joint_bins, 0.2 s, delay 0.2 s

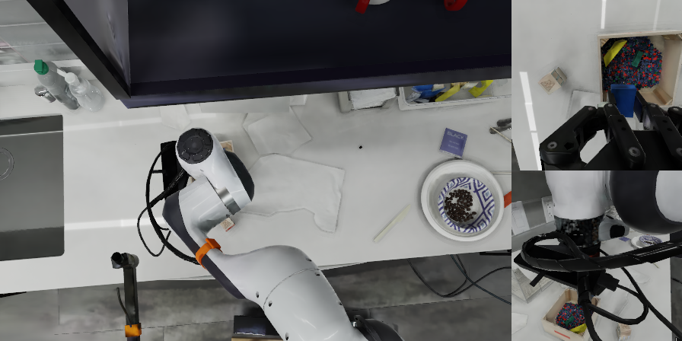R joints 20 18 13 -105 -7 122 118, 534 330 132, 0 -3 -100, 99 14 0, 28. Camera 346 223 1296, 18 1 -98, 4 -100 0

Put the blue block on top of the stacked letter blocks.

129 113 131 107 133 135 100 1
